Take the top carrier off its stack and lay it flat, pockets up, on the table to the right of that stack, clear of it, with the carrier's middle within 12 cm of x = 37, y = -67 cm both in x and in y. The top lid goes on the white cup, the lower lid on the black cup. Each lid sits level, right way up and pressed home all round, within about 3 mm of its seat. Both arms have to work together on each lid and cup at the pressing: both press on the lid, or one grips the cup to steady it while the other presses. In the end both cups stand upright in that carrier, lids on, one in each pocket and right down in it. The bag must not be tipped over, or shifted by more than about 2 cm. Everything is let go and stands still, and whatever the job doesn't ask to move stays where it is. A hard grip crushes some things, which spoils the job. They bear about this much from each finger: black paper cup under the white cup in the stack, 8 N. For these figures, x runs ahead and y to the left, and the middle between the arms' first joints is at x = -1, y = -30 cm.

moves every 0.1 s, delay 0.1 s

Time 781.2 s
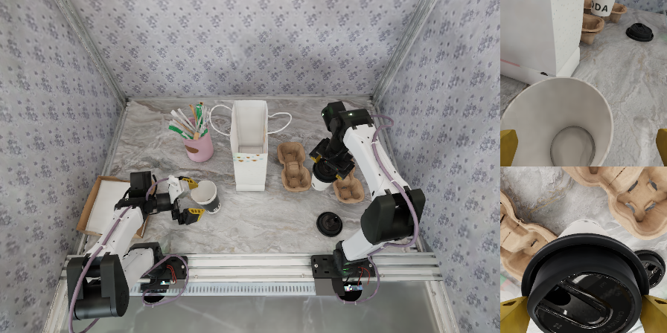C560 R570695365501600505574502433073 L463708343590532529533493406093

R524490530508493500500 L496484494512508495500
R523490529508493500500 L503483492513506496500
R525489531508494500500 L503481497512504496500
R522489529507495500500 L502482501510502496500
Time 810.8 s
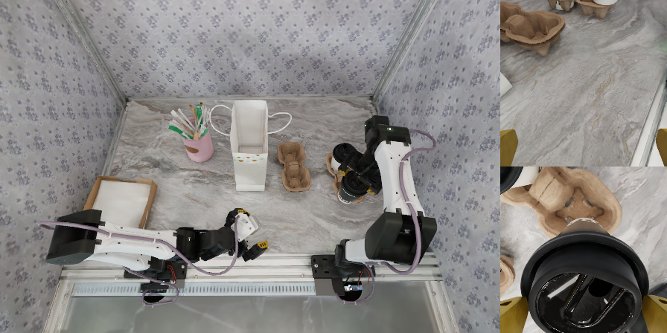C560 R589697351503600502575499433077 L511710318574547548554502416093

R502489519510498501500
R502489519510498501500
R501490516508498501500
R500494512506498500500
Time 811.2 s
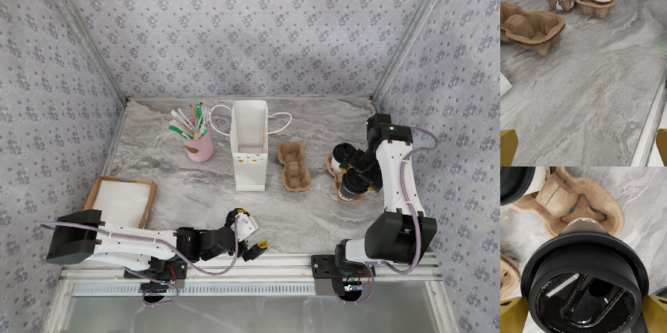C560 R589694355502600508575503434077 L511710318574547548554502416093

R499497506503498500500
R500500502
hold
hold
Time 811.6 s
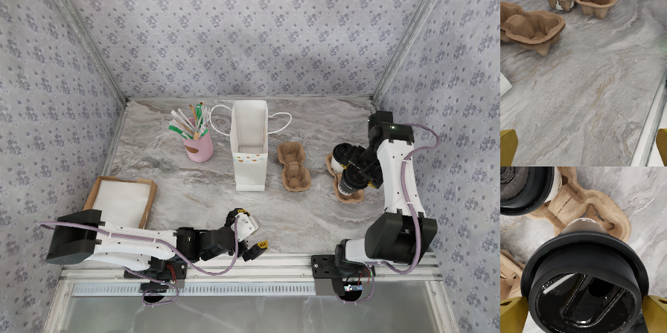C560 R589694356502599510576505435077 L511710318574547548554502416093

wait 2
R501501499499501500500
R502501499
R504502500498503500500
R506503500498503500500
R506505501497504501500
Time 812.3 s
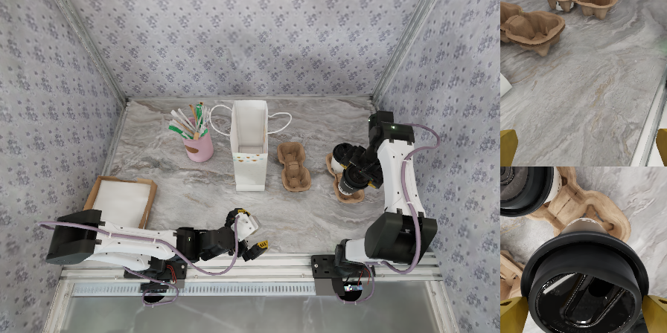C560 R590695356502600509575504434077 L511710318574546548554502416093

R506504501497504501500
R505505501497503501500
R504504502497502500500
R503505502497502500500
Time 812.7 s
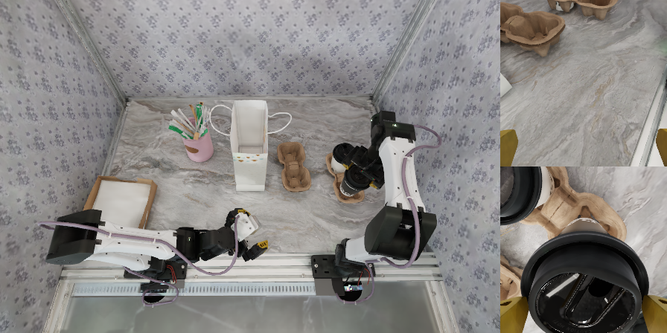C560 R592696356502600507574503432077 L511710318574546548554502416093

R502506503496501501500
R502508504496501501500
R502509505495501501500
R502512505494501501500
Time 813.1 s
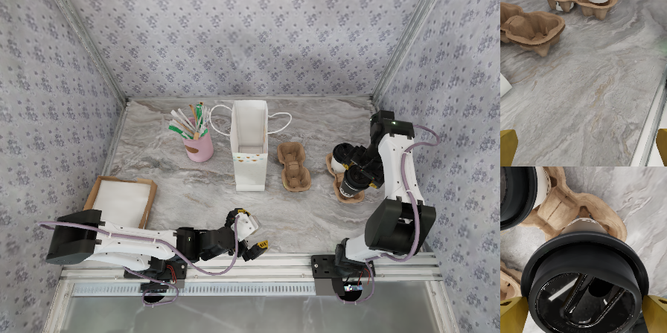C560 R592699357501600503573501432077 L511710318574546548554502416093

R502514506494501501500
R501511505496501501500
R501510502
R500509500
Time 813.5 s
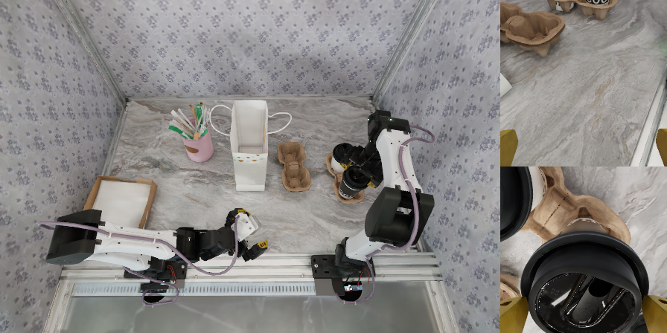C560 R593702360500600499573499432077 L511710318574546548554502416093

R500512499
R499512496
R499512495497501500500
R499512495497501500500
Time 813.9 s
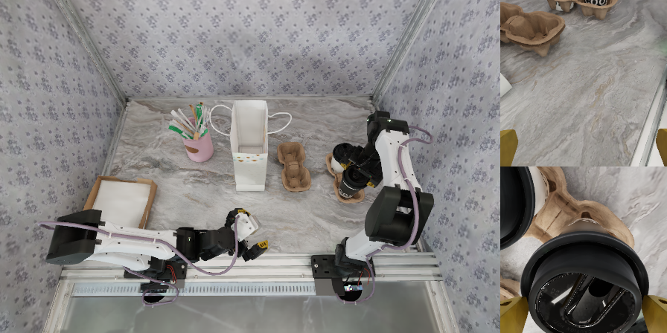C560 R593704360501600500573500432077 L511710318574546548554502416093

R499514495497501500500
R499515495497501501500
R499512495497501501500
R499509495
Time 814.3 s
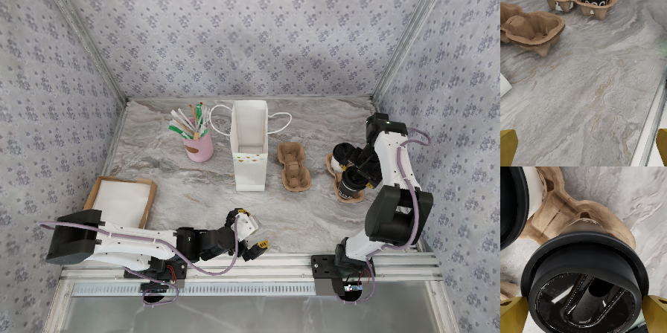C560 R593706360500600500573500432077 L511710318574546548554502416093

R499508495
R499508495497501500500
R499508494497501500500
R499506495497501500500
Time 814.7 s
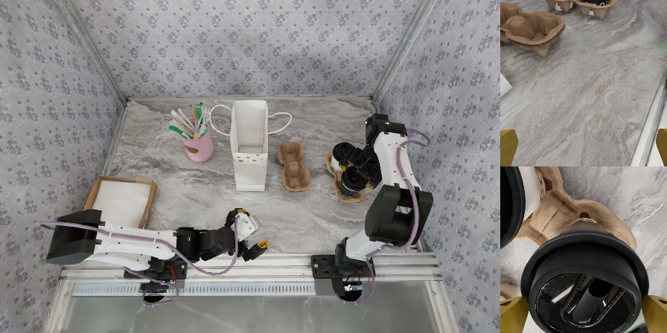C560 R593707360500600499573499432077 L511710318574546548554502416093

R499503497
R499501498
R499501498
R499501498
